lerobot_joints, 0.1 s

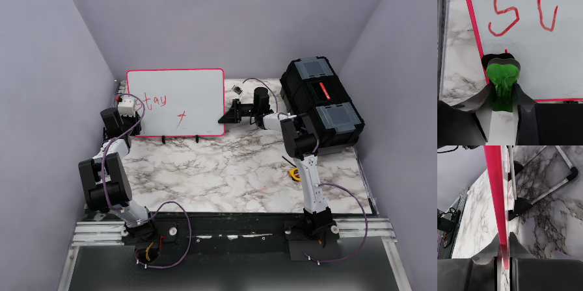R joints 19 142 95 37 -71 34, 461 24 85, 0 100 -6, 71 -4 -70, 5. L joints 17 91 48 15 17 12, 429 395 110, 88 -3 -46, -7 -100 -6, 23. Camera -163 42 954, 49 0 -87, -1 -100 0
{"right_j1.pos": 18.6, "right_j2.pos": 142.1, "right_j3.pos": 94.7, "right_j4.pos": 36.6, "right_j5.pos": -71.4, "right_j6.pos": 33.5, "right_grip.pos": 5, "left_j1.pos": 17.1, "left_j2.pos": 91.2, "left_j3.pos": 48.3, "left_j4.pos": 14.8, "left_j5.pos": 17.2, "left_j6.pos": 12.1, "left_grip.pos": 24}

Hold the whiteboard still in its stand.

{"right_j1.pos": 18.6, "right_j2.pos": 142.1, "right_j3.pos": 94.7, "right_j4.pos": 36.6, "right_j5.pos": -71.4, "right_j6.pos": 33.5, "right_grip.pos": 0, "left_j1.pos": 16.4, "left_j2.pos": 96.1, "left_j3.pos": 49.2, "left_j4.pos": 18.7, "left_j5.pos": 16.4, "left_j6.pos": 11.7, "left_grip.pos": 0}
